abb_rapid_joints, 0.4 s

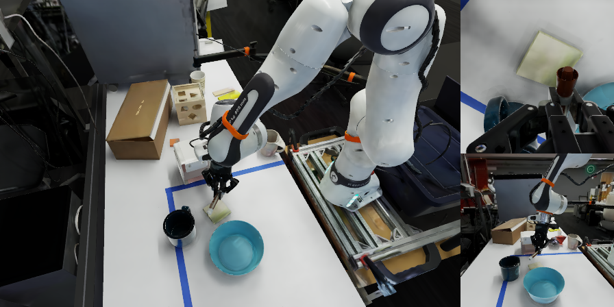R joints -20 10 6 -148 49 157 -107, 441 -85 102, 18 27 -95, -74 67 5, 17. Camera 529 366 871, -18 -62 -76, -96 28 0
MoveAbsJ [-20.1,9.7,6.4,-147.7,49.2,157.3,-107.1], vmax, fine, tool0;
g_MoveTo 17.1;

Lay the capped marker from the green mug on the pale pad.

MoveAbsJ [-25.6,18.8,12.3,-144.5,71.2,162.5,-131.1], vmax, fine, tool0;
g_MoveTo 0.1;
